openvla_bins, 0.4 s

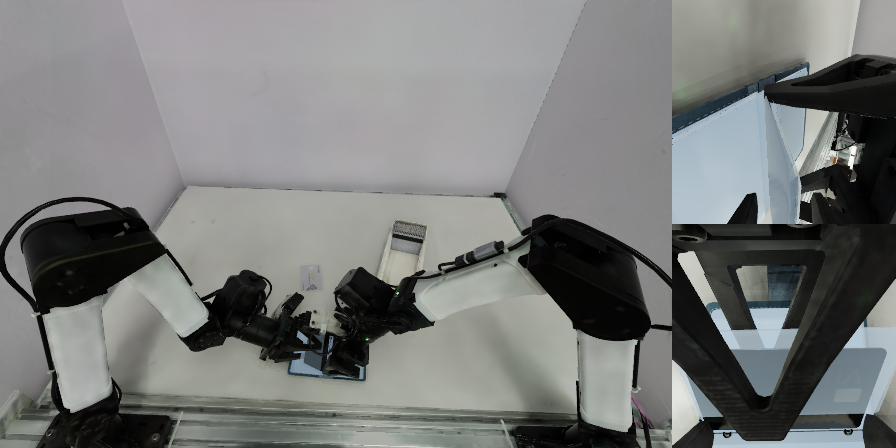R -11 265 687, -57 60 57, 10 -64 76, 84. L -50 255 675, 88 42 24, 47 -64 -61, 31. Camera 664, 2 -76 -65

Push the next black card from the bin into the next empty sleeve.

127 126 128 128 128 129 200 129 128 128 128 128 128 85
